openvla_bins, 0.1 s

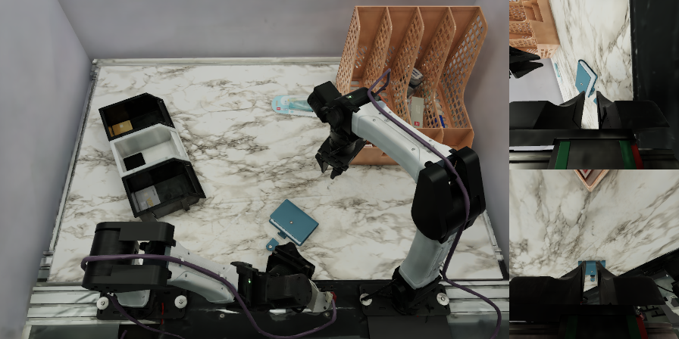R 189 0 962, 16 35 92, 75 57 -35, 23. L 88 197 925, 58 -25 78, -15 91 40, 25. Camera 955, 0 -49 -87

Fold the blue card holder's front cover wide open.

128 128 128 128 128 128 50 130 129 129 133 125 136 71
